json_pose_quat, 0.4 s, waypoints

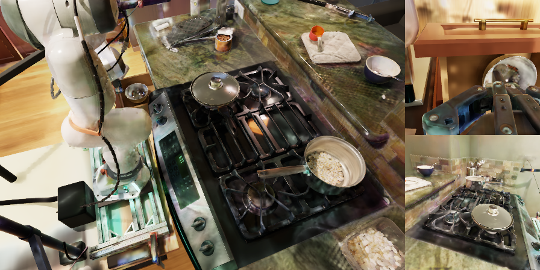R 30 422 -30, 6 18 -98, -5 98 18, 0. Camera 122 -515 840, 18 54 -82, 95 -32 0
{"arm": {"position": [0.030, 0.422, -0.030], "rotation": [0.031, -0.022, 0.995, 0.092], "gripper": 0.000}}

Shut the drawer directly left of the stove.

{"arm": {"position": [-0.062, 0.401, -0.050], "rotation": [0.017, -0.100, 0.991, 0.091]}}
